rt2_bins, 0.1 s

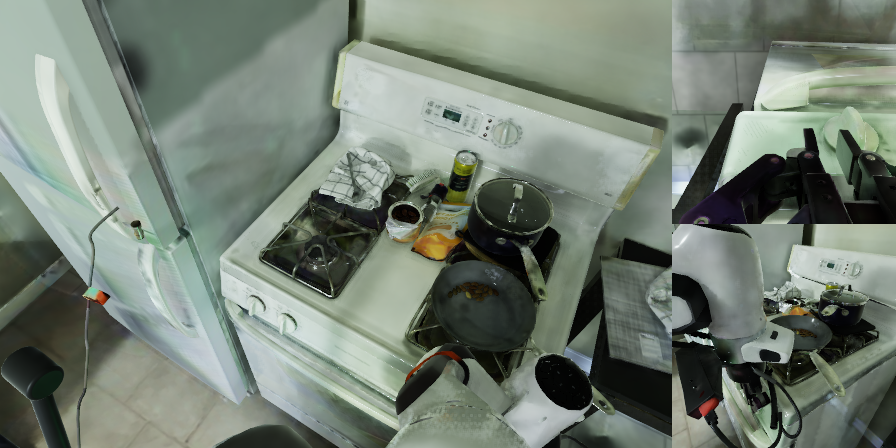R 331 -148 -3, 7 1 -100, 7 100 2, 22. Camera 6 -5 853, 57 30 -76, 47 -88 0

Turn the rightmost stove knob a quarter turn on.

0 128 128 127 128 128 128 190
